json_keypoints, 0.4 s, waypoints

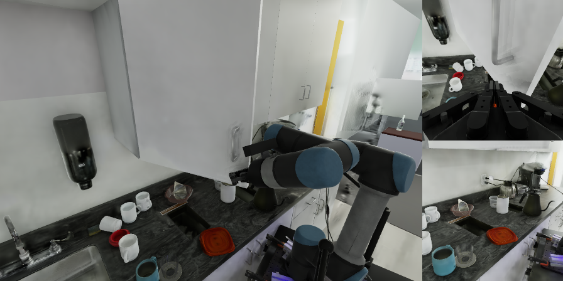R 128 350 520, 86 -10 -50, -12 -99 0, 1. Camera -241 757 852, 71 -60 -37, -65 -76 0
{"arm": {"points": [24.8, 362.1, 580.1, 129.0, 360.4, 519.7, 126.5, 339.3, 519.8]}}

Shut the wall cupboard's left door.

{"arm": {"points": [42.7, 325.9, 579.4, 147.2, 319.7, 519.8, 144.1, 299.7, 519.9]}}
